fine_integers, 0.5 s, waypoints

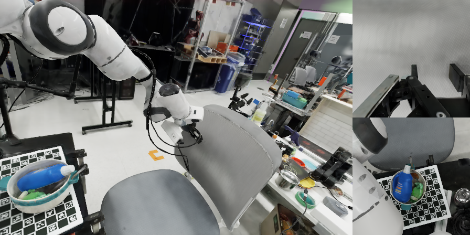R 844 89 175, 63 -2 -77, 2 100 -1, 49. Camera 312 -400 657, 54 69 -49, 84 -50 22
84442,8866,17461,129,24535,-254,4922

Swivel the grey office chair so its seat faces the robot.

85466,9606,17017,140,24606,-63,4841
